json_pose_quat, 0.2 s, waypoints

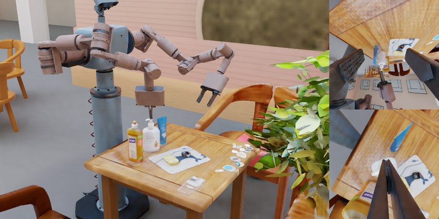R 364 -46 203, -17 29 -94, 87 50 0, 0. L 515 270 218, -20 -57 -80, 94 -34 1, 82. Camera 1412 -1486 888, -52 78 -34, 83 56 0
{"right": {"position": [0.364, -0.046, 0.203], "rotation": [0.147, -0.494, -0.853, -0.087], "gripper": 0.000}, "left": {"position": [0.515, 0.270, 0.218], "rotation": [0.186, 0.776, 0.543, -0.260], "gripper": 0.082}}

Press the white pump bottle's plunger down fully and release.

{"right": {"position": [0.363, -0.046, 0.207], "rotation": [0.149, -0.493, -0.853, -0.085]}, "left": {"rotation": [0.190, 0.777, 0.540, -0.263]}}
